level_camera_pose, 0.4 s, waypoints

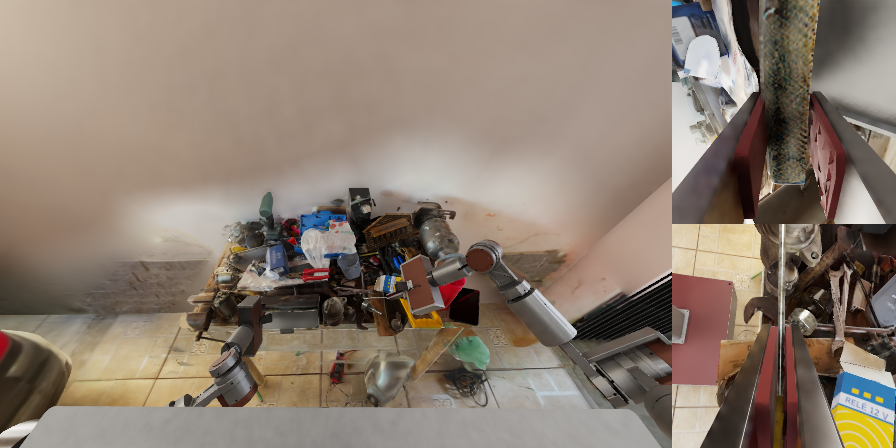R 179 685 389, -57 81 13, -4 -18 98, 2. L -269 776 392, -4 65 76, 2 76 -65, 17. Base. Camera 881, 0 68 73, 100 1 0
R545671347443581513496482598002 L433694348496565576502576435017 B500500500

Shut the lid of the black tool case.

R545671347442581513496482598000 L433690352497579562503562421004 B500500501
